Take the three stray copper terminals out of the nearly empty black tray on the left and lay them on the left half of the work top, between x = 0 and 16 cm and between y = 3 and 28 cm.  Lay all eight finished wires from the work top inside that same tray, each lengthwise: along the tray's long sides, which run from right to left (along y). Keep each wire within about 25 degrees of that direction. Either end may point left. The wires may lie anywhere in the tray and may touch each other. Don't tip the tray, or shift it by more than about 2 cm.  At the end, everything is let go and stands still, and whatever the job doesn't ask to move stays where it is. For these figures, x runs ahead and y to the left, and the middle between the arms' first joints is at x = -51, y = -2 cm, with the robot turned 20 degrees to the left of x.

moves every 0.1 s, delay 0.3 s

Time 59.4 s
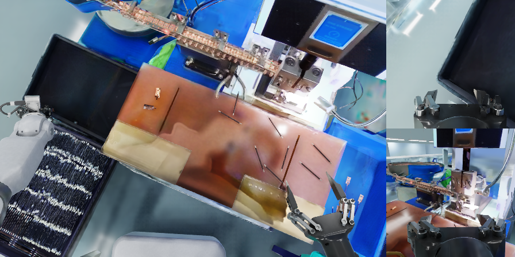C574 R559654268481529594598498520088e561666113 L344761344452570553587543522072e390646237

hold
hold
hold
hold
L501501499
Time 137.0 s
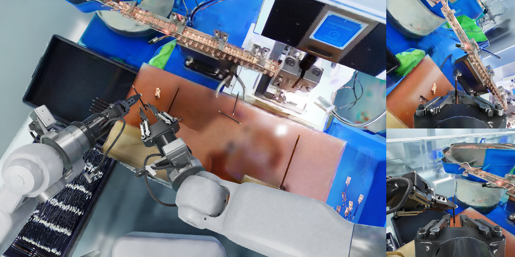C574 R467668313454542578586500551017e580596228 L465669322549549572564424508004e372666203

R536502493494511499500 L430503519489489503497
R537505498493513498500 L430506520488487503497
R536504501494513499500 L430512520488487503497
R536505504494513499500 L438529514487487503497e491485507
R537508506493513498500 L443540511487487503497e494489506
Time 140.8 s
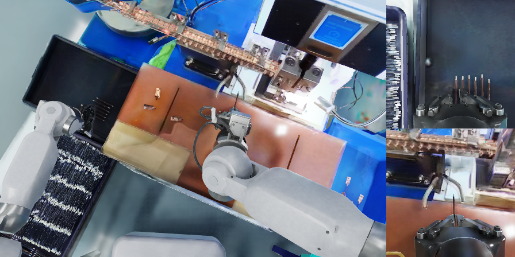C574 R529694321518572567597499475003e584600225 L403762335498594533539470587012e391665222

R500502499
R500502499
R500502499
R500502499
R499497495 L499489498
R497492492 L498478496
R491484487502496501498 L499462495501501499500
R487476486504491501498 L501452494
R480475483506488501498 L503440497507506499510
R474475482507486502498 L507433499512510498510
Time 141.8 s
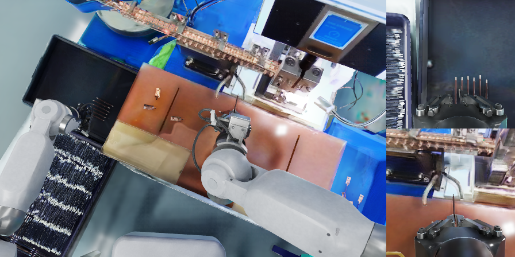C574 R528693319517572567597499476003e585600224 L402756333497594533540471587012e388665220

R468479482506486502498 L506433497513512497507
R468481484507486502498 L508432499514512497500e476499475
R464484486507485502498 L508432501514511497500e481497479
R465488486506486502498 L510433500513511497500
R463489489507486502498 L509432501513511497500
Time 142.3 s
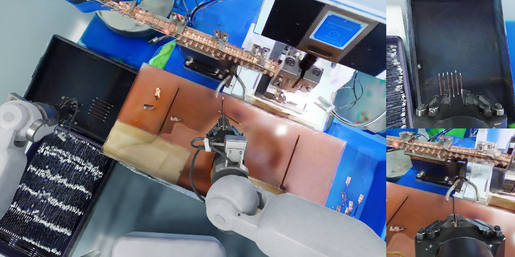C574 R514682311498564577600502501003e591597217 L403722332508587548551455574021e373663210

R463491489507486502498 L510432501513511498500
R462494490506486501498 L517434497513512498500
R461494492507486501498 L523436495513512497500
R461492496507486502498 L535445489513511497500
R462493497506486502498 L543452485513511498500
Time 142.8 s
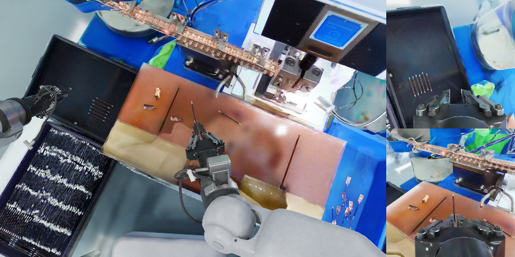C574 R498679306479556580597503524003e591597217 L408692333522576562560440553021e364659203

R464489505507487501498 L555468479512512498500e492498487
R465489509507487501498 L559477477512512498500e494501485
R470488515505492501498 L563491475511512498500
R475487519502497501498 L566496476511512497500
R478486518 L564503482506507498500
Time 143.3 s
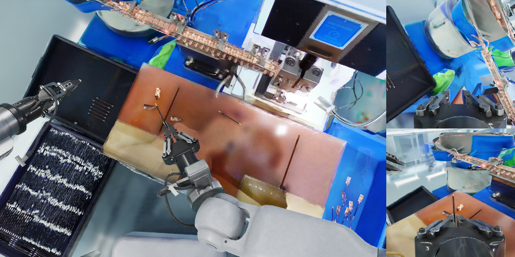C574 R478675305457546578588501548003e587598222 L429667326539558571564427525021e360658199

R485487517 L561506488
R491490513 L550506498
R493490510 L538506506
R496492506 L520508511
R497493504 L513508510
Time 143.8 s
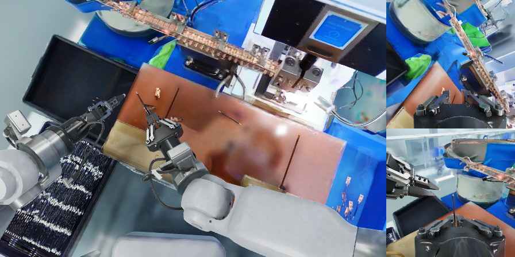C574 R468672312453544576585501552003e581598228 L458667318548549573564424508021e367665198

R498494502 L505504506
R498494502 L502501501
R498494502
R498494502
R499496501
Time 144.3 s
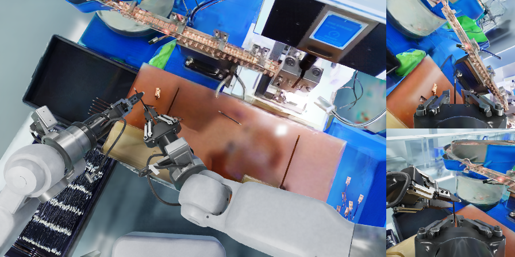C574 R467671314453544577585500552003e580598229 L466670321549549572564424508021e373668203

R499498500
hold
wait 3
L501499500500500500478
L502499500500500500478
L502499500500500500487
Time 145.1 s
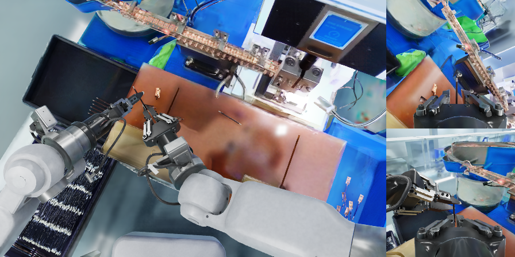C574 R467670314453543577585500552004e580597229 L466670321549549572564424508021e373668203

hold
R500499501500500500516 L501498500
R500498501500500500516 L501498500
R504497496500500500512 L490498503
R508496491 L479500506
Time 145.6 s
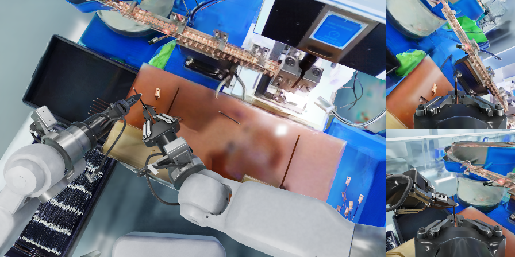C574 R467670314453543577585500552004e580597228 L466670321549549572564424508003e373668203

R517497487499500499500 L457501513499498501497
R523498485498499498500 L446504515497497501497
R530500486496497495500 L433504518492492502497
R534502489493495493500 L428505520488488503497
R538503494492495492500 L428507520488487503497
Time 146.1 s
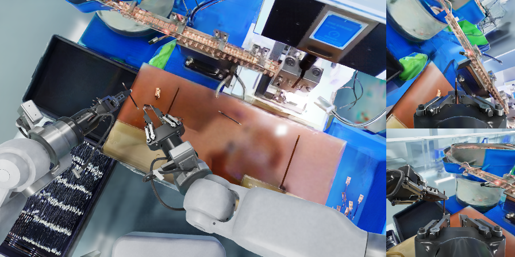C574 R471667311453543577585500553017e584595224 L457669324549549572564424508003e369665203

R539504498493495492500 L429514518488487503497e486479508
R539506502493495493500 L436531513487487503497e489484505
R540508504492495493500 L442543509487487503497
R541509506492495492500 L458560501486488503497
R541508507493496492500 L468566497486487503497
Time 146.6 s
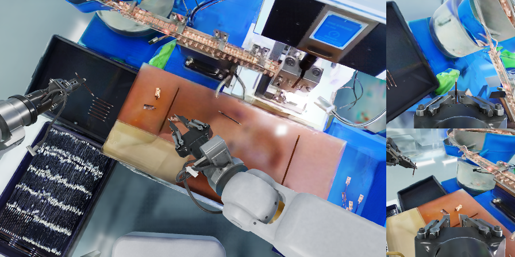C574 R489669305451560564578497563017e595588210 L421676334531567568563432539003e363657205

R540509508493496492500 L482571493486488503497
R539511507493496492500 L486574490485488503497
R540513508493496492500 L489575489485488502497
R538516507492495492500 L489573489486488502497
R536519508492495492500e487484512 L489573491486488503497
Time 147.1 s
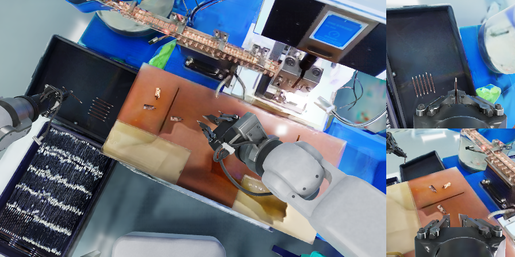C574 R507674306454574549570496571017e597584205 L406707334513583555555448566003e367659208

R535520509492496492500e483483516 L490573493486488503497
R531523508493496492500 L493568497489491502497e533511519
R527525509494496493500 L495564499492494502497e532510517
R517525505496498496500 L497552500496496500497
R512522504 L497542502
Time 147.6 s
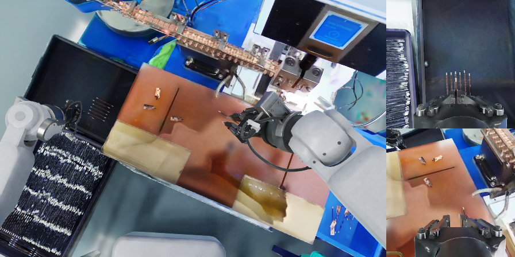C574 R523683308460586533562498578017e592579210 L402743331499593537542467584003e379664214

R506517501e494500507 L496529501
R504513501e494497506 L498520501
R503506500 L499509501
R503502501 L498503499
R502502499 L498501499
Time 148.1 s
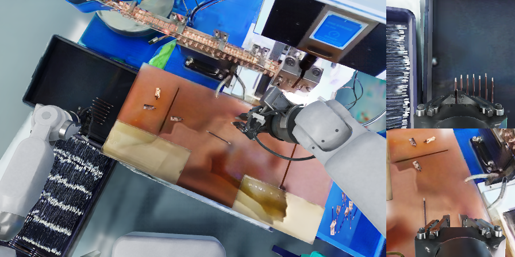C574 R527691309462588530560499580017e589579215 L402761332498594534539469587003e388667218

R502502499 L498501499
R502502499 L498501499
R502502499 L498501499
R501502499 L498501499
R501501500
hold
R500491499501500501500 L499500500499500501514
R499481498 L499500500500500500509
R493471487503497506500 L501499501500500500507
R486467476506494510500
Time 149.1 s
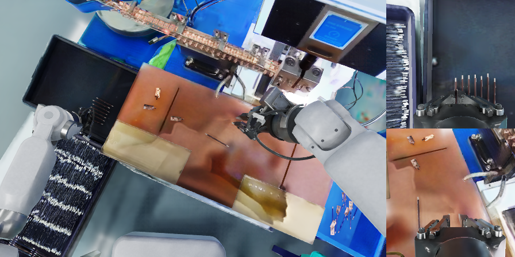C574 R528692309463588530561499579017e589579214 L402762332498594533539470587004e390667219

R482487464507494511500
R476506458507493512500
R482523467504494510500
R491529483503496507500
R498523495502498503500
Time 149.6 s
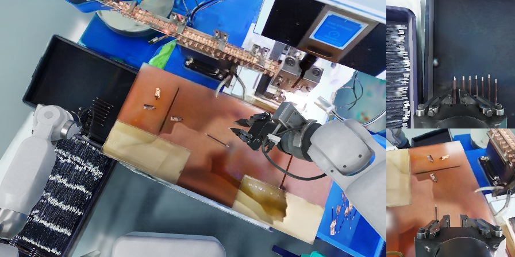C574 R522681300449579535555498583017e597579204 L402762332497594533540471587012e390666220

R503518499
R501507502
R500502501
hold
hold
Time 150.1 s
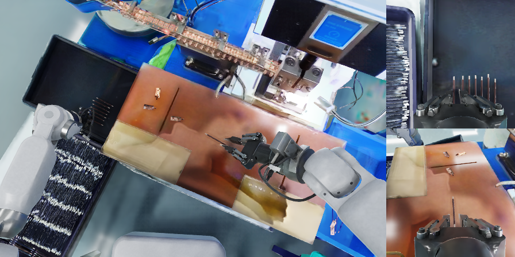C574 R519692294441573536551499586017e599586202 L402762332497594533540471587012e390666220

R498502501
R496504502
R497506501
R498505501
R499504501500500501483
R500504501500500500483
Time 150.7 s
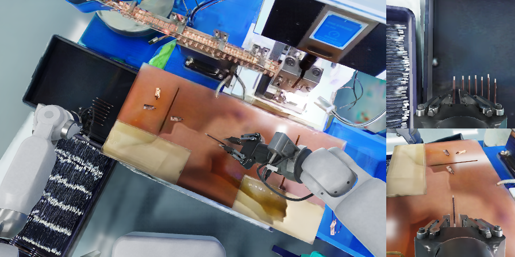C574 R518693294441573536551499586017e599586203 L402762332497594533539471587012e390666220

R501503500500500500490
R500502499
R501502499
R501502499
R501502499
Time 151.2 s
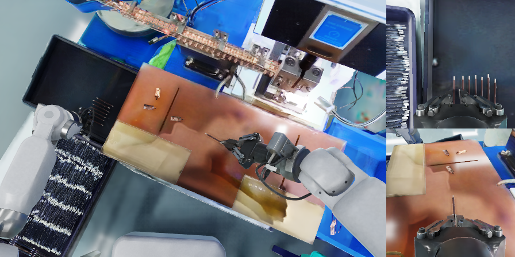C574 R518694295441572536551499586003e599587204 L402762332497594533539471587012e390666220

R501502499
R501502499
R501502499
R500498500
R500494501
R500493501499500500516
R498492501500500500516
R499494501501500500513
R498495501
R499497501
R499497501
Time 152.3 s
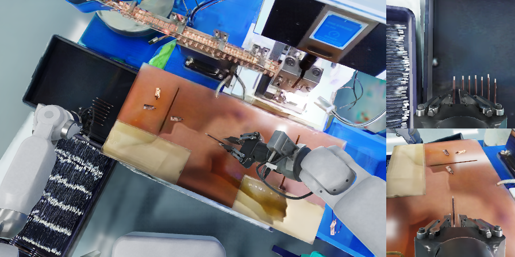C574 R518693295441573535551499586016e599586204 L402762332497594533539471587012e390666220

R499497501
R499497501
R499497501
R499498501
hold
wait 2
